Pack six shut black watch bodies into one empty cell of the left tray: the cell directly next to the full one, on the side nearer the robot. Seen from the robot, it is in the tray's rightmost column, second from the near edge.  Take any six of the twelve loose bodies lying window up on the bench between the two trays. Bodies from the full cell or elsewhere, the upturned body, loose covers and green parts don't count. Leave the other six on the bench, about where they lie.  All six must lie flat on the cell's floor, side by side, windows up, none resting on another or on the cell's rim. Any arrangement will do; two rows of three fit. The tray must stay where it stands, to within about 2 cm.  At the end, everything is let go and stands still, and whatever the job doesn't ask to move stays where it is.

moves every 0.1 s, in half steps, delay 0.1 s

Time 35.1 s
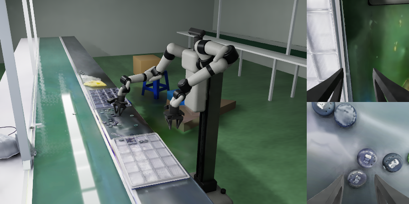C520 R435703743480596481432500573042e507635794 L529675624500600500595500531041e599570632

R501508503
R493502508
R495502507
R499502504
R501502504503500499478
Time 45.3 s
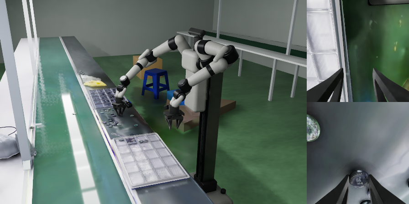C520 R439703741500600498439499421027e496602790 L529675624500600500595500531041e599570632

R495490502
R496492501
R497496501
hold
hold
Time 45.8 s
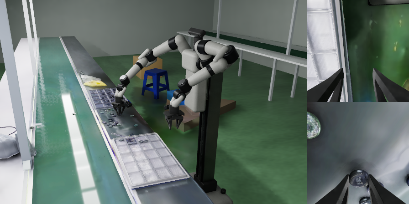C520 R438702742500600499439499421027e496601790 L529675624500600500595500531041e599570632

hold
R500486500
R500474500
R500458494
R502448488
R513454460
R521464437
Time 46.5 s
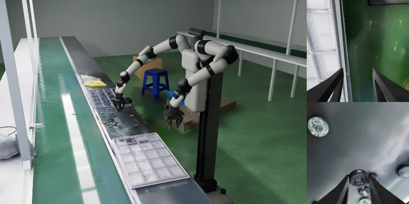C520 R439692739500600500438500422027e496597791 L529675624500600500595500531041e599570632

R538484407
R547498383
R553502372
R552500374
R551500378498498499500
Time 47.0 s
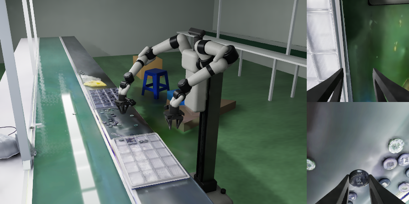C520 R449691715500600500437500422027e494598781 L529675624500600500595500531041e599570632

R552500376
R554502377499498497500
R551502378
R550504380
R553504379
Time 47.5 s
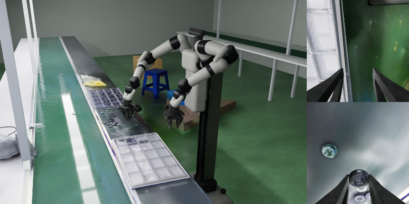C520 R461690686500600501437501422027e493603762 L529675624500600500595500531041e599570632

R556502376498500499500
R554500375
R555498373
R557498374
R557502380
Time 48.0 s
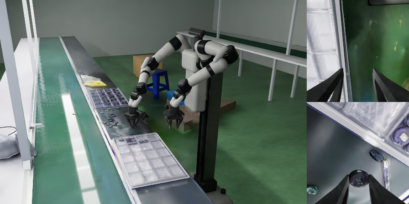C520 R472691658499600501436501423027e500608738 L529675624500600500595500531041e599570632

R556506386
R548510415
R542512437
R524512464
R515514482e512516490
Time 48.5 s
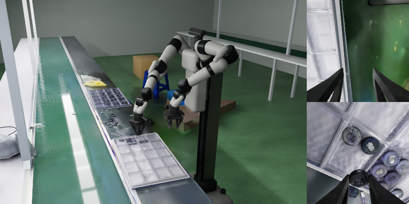C520 R479693641500600501436501423027e511608718 L529675624500600500595500531041e599570632

R510512491e501522503
R512510496
R508506496
R503506499
R504504499
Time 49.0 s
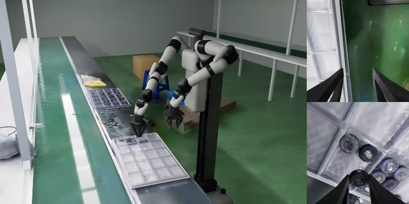C520 R479695640499600500436500423027e512610717 L529675624500600500595500531041e599570632

R506502496
R506500496
R503502497
hold
hold
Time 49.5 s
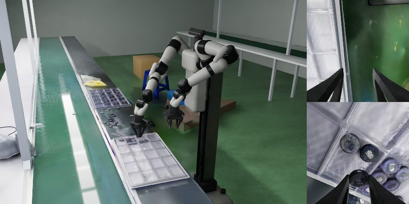C520 R480695640500600500437500422027e512610717 L529675624500600500595500531041e599570632

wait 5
R499508502
R498514506
R499516504
R499516502
R500510500e501516504
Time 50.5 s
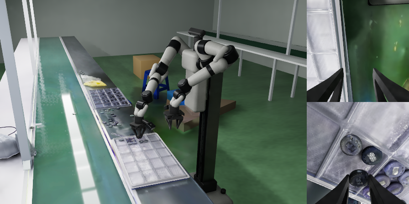C520 R479698641500600501437501423027e513611717 L529675624500600500595500531041e599570632

R503502497e497514508
hold
R497504509
R495504509
R496502505
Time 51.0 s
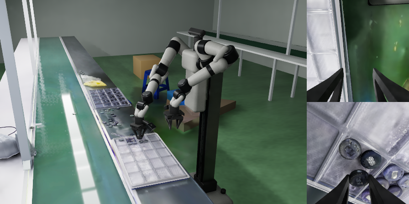C520 R480698640500600499437500422027e513612717 L529675624500600500595500531041e599570632

hold
hold
hold
hold
R499500502500502500517
R499500502500502500517
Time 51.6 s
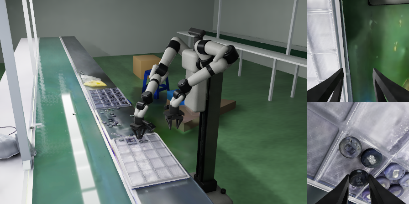C520 R480698640500600500437500423032e513612717 L529675624500600500595500531041e599570632

R500500500500500500511
hold
hold
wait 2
R500492500
R500486500
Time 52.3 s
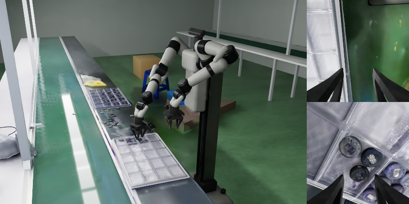C520 R480698640501600500437500422042e512613719 L529675624500600500595500531041e599570632

R491476512
R482470525
R462476558
R448482585
R433496612503506503500
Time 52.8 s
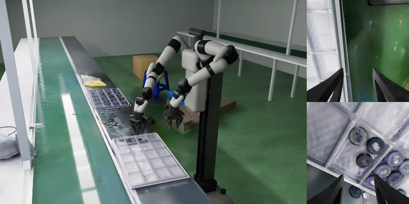C520 R477691647501600498438499422042e504613731 L529675624500600500595500531041e599570632

R428502621503506503500
R430504621503506503500
R434502616
R438500611
R438500611
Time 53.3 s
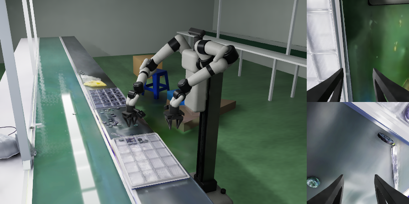C520 R463692676501600500436501424042e495611755 L529675624500600500595500531041e599570632

R438500611
R438498611
R437494609499504502500
R435492608
R439494608
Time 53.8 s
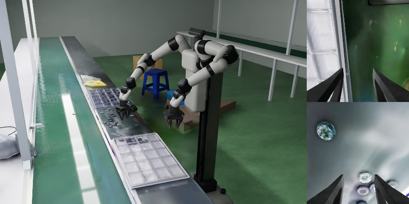C520 R449692704501600501435502424042e493606774 L529675624500600500595500531041e599570632

R440494606
R439496608
R439498610497504501500
R444508607
R449516598
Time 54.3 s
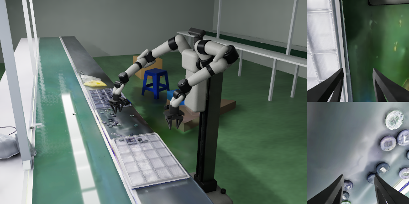C520 R434691730500600500434500424042e494603786 L529675624500600500595500531041e599570632

R468528569
R479530546
R491530518
R498526499
R502520488
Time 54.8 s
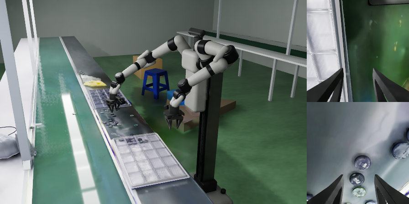C520 R429698743501600501433501425042e495605788 L529675624500600500595500531041e599570632

R500514489
R498508495
R498502493
R498500493
R498500493
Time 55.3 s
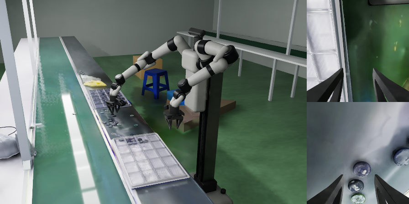C520 R429700742501600501434501425042e495606787 L529675624500600500595500531041e599570632

R498500493
R498500493
R499502496
hold
hold
hold
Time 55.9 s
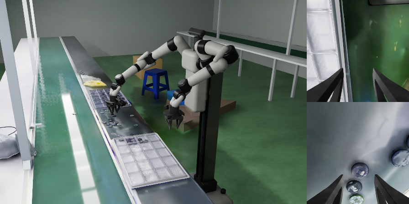C520 R429700741500600500434500425042e495607786 L529675624500600500595500531041e599570632

hold
R498508499
R497516501
R502526501
R503530499
R503522497
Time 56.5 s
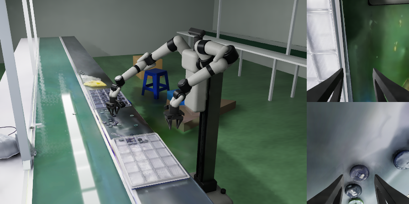C520 R428704742500600500434500425042e495609785 L529675624500600500595500531041e599570632

R503514497
R501504498500502500478
R500504500500502500478
R502504501500502500489
R502504501502502501494
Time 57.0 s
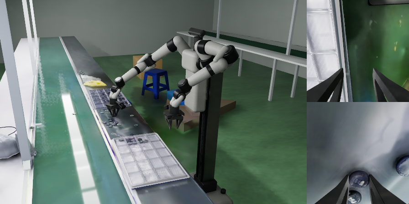C520 R428705741500600499434500425027e494610784 L529675624500600500595500531041e599570632

R502504501502502501494
R501504503500502500494
R501504503500500500504
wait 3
R503500499
R503496497
R505490498
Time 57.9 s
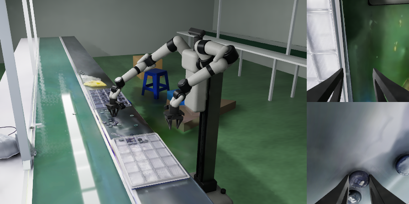C520 R428705741500600500433499426027e495610784 L529675624500600500595500531041e599570632

R507482494
R501472498
R494464504
R495450502
R501442496
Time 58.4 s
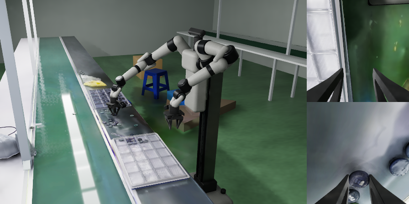C520 R430700739500600498434499425027e495607786 L529675624500600500595500531041e599570632

R518448468
R530456447
R549474420503502499500
R557486404
R562490389
